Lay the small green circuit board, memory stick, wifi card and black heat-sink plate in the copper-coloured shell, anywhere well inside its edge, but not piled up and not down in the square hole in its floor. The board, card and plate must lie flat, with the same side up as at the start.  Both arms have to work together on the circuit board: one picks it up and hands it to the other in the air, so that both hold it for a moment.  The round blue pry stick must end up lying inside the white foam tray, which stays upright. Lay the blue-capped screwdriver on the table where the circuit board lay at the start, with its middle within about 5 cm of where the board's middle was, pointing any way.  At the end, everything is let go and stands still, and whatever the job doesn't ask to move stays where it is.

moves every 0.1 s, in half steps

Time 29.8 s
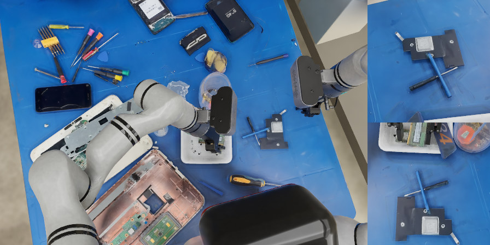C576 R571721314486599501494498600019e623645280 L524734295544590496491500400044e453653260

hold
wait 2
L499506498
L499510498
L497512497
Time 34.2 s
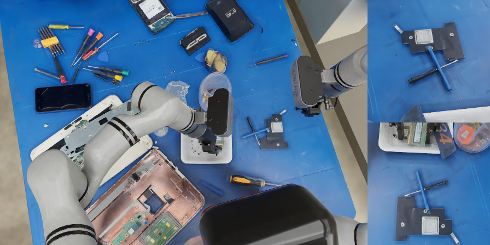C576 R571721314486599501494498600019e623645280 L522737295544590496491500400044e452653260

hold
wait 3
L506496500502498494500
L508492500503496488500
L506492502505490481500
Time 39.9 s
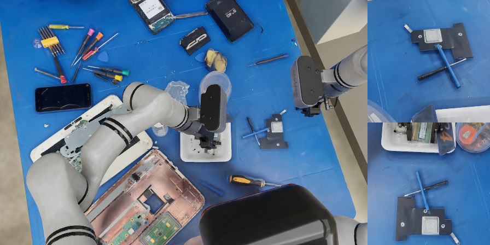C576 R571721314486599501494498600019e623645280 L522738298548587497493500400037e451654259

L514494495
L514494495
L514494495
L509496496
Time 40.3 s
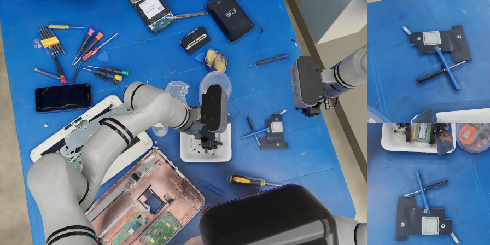C576 R571721314486599501494498600019e623645280 L522738298549587497493500400037e452654259

L507498498
L504498499
hold
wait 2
L499500502499502496505
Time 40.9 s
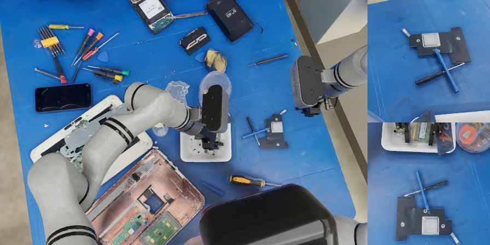C576 R571721314486599501494498600019e623645280 L523737298550586496492500400038e452655259

L499498502500504492505
L496502501498502493500
L496504501498502493500
L496506499
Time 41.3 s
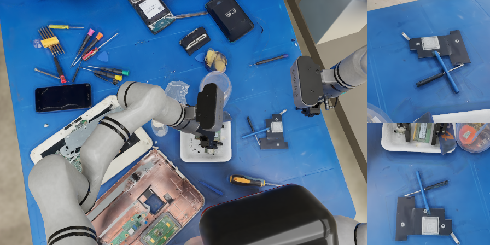C576 R571721314486599501494498600019e623645280 L523737298554584495490500400042e452655258

L499506498
L499508498
L498506499
L496506501
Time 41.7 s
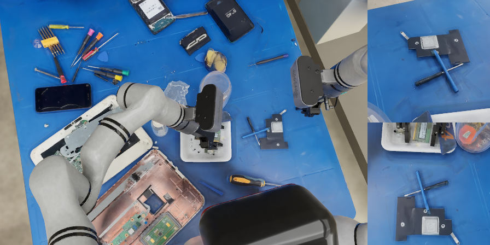C576 R571721314486599501494498600019e623645280 L523738298554584495490500400042e452656258

L496508501
L496508501
L496508499
L494508498
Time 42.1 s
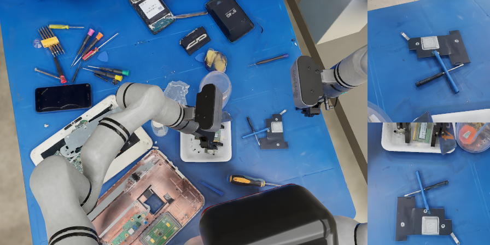C576 R571721314486599501494498600019e623645280 L523738298555583495490500400042e453656258

L494508498
L494506498
L494506500
L494508500
L494508498
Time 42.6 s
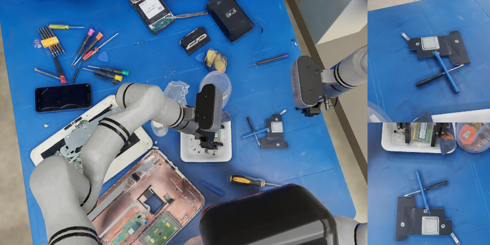C576 R571721314486599501494498600019e623645280 L523738298555583495491500400042e453656258

L494506498
L494506498
L494508498
L494508500
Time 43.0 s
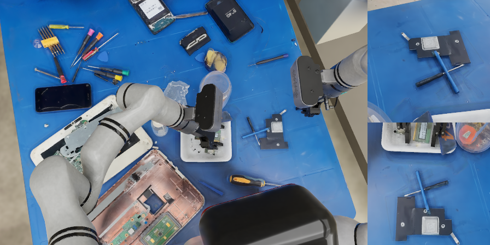C576 R571721314486599501494498600019e623645280 L523738298555583495491500400042e453656258

L494506500
L494506498499502502494
L494506498501502502494
L494506498499502502490
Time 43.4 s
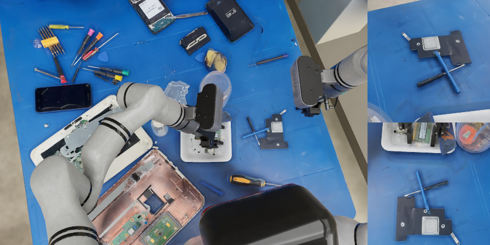C576 R571721314486599501494498600019e623645280 L523738298555584495490500400036e453656258

L495506496500502500493
L495506496499500502488
L495506496499500502491
L495504496499502502493
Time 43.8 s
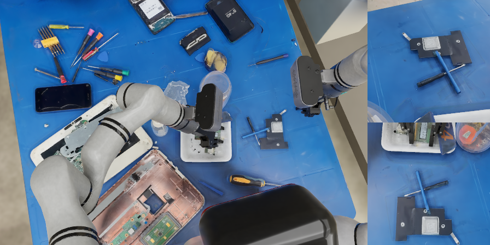C576 R571721314486599501494498600019e623645280 L523738298555583495490501400031e453656258

L497504497499502502493
L497504497499500502493
L497504497
L497504497
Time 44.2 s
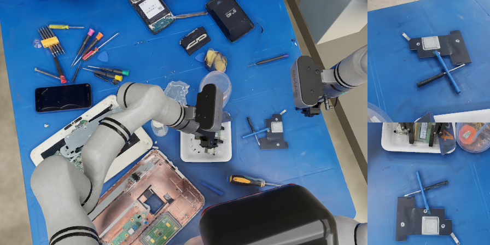C576 R571721314486599501494498600019e623645280 L523738298555584495490501401031e453656258

L497504497
L497504497
L497504497
L497504497
L497504497
L497504497
L497504497
L497504497
L497504497
L497504497
L497504497
L499498498
L501494498
L501484498
L502474499
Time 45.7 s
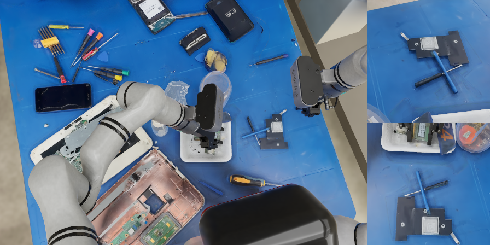C576 R571721314486599501494498600019e623645280 L523737298554584494490500400031e452655258

L501468498
L497466495
L497476495
L497484495
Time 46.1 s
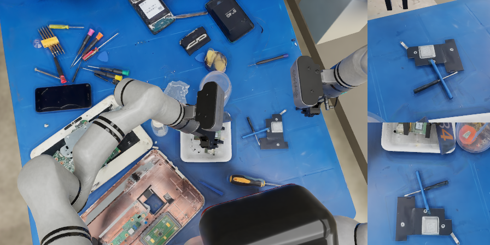C576 R571721314486599501494498600019e623645280 L523731297554584495490500401031e449653258

L501492498
hold
hold
hold
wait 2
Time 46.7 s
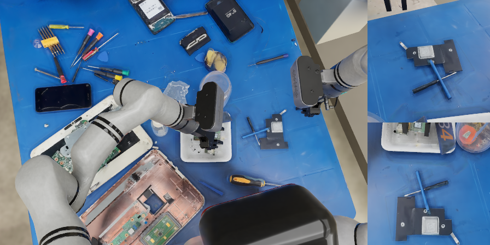C576 R571721314486599501494498600019e623645280 L522731296554584494490500401031e448653258

hold
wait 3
L498480485
L498460470
L451466451500484500490
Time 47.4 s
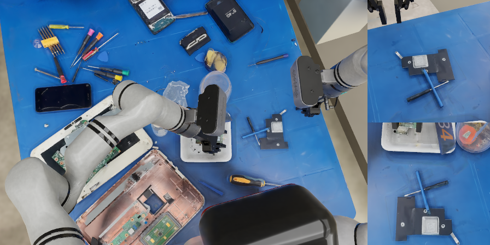C576 R571721314486599501494498600019e623645280 L523726293555584495490500400031e445652257

L409480438500466500490
R486502492500514500500 L381496434499458502490
R470502481498528499500 L381498436499458502490
R445504464496544499500 L381504434499458502490
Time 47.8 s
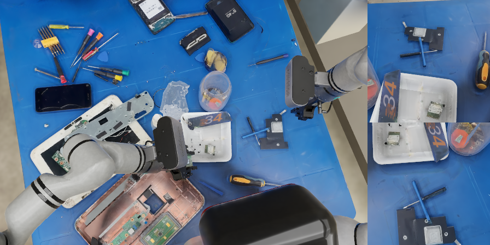C576 R568721312486599502506499600019e622646281 L504722279555583509516500401031e422652235

R429504456495560496500 L383506437499458502490e443492337
R419506449495562496500 L384510439501456502490e466486329
R416506450497562497500 L386516433499454502490
R414504450496562499500 L386520431498456501490
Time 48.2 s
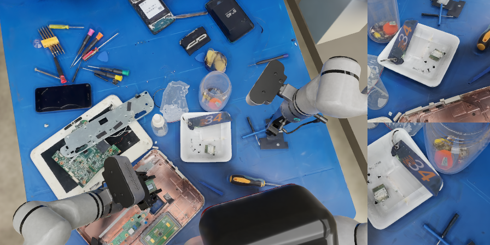C576 R552722301491600505560502580019e607656285 L479725264548584526548500412031e414647198

R414504450494562498500 L386520431499456502490
R415504448494562498500 L406530443500462500490
R415504446495562496500 L426540453498470499490
R416504444495562496500 L458540478498482499490
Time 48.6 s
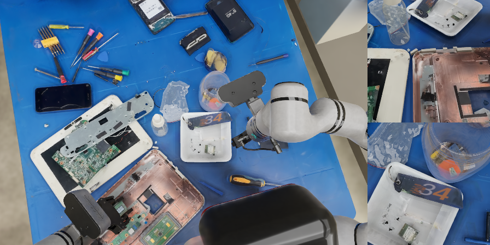C576 R535723291496600504592502539019e586663286 L462732253541584536566500425031e418640177

R416504444494564498500e400510495 L483536495500492500490e521528485
R418506444494562498505e408498494 L499522504e516526494
R420504451495560496505 L499510502
R438502460495544496500 L496502505501500502514
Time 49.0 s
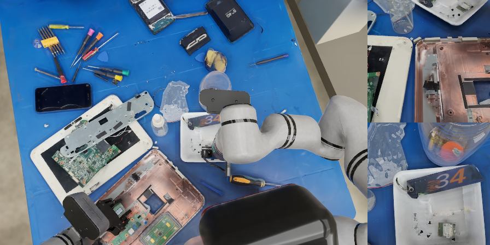C576 R519724281500600501600500493023e568665284 L462736252541584536567500426032e421643176

R457500469496528499500 L495502503499500502510
R481500486498514499500e484488506 L499500504500500500506
R493500494e500486515
R501500504
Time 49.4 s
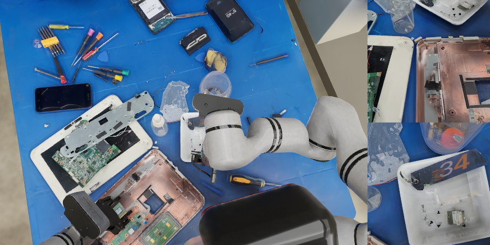C576 R515724278500600499599500484024e563663283 L462736253540584536567500426040e421643176

hold
hold
hold
R503508513513500499513 L496474501
R503514526524498496513 L496450501
